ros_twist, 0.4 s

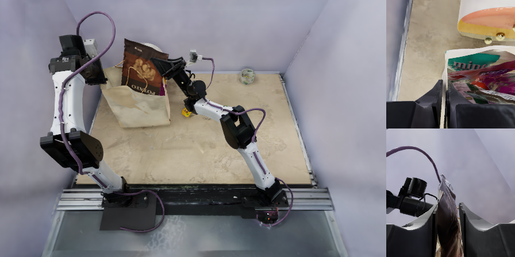R 466 154 376, 41 57 71, 87 -1 -50, 27. L 438 391 285, 68 11 -73, 19 -98 2, 4. Camera -108 12 857, 48 0 -88, 0 -100 0

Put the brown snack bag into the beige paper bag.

right_twist: {linear: {x: 0.000, y: 0.000, z: -0.001}, angular: {x: 0.00, y: 0.00, z: 0.00}}
right_gripper: {position: 0.026}
left_twist: {linear: {x: 0.000, y: 0.000, z: 0.000}, angular: {x: 0.00, y: 0.00, z: 0.00}}
left_gripper: {position: 0.000}
